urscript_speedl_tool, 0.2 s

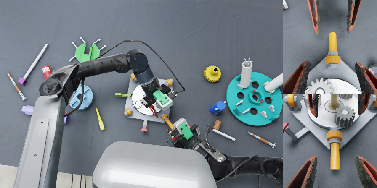R 126 961 130, -47 63 61, 80 2 60, 47. L 80 946 196, 41 71 -57, -81 -1 -59, 55. Camera 1027, 0 96 26, 100 0 0

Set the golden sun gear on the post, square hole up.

speedl(in_tool([0.016, 0.012, -0.016, 0.00, 0.00, 0.00]), a=5) # right
rq_move(109) # right
speedl(in_tool([0.035, -0.001, -0.044, 0.00, 0.00, 0.00]), a=5) # left
rq_move(81) # left
